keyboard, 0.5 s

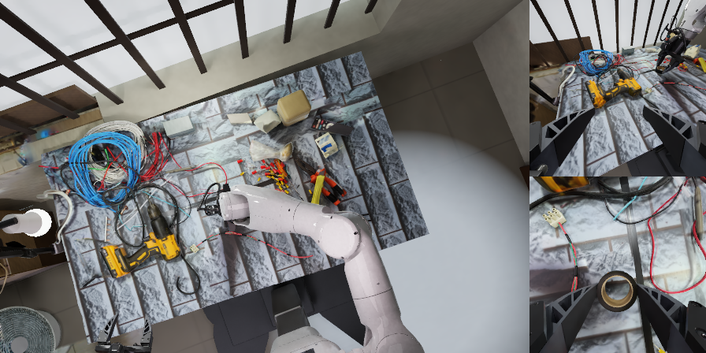R -123 1424 14, -25 97 -4, -15 1 99, 57. L -385 1276 -305, 1 61 80, 100 2 -3, 90. Camera 1464, 0 100 8, 100 0 0

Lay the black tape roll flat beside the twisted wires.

R> a1 f23 w1 x8
